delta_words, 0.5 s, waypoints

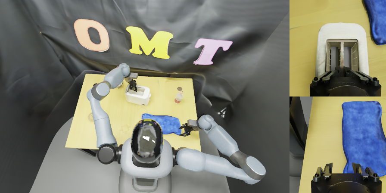R 281 1282 367, -44 90 2, 5 0 100, 50. L -81 1257 748, 29 96 -8, -27 0 -96, 8. Camera 1404, 0 88 48, 100 0 0

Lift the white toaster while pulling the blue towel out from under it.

R near 2 tipaway 0 open 1 L left 2 down 2 tipleft 1 open 19
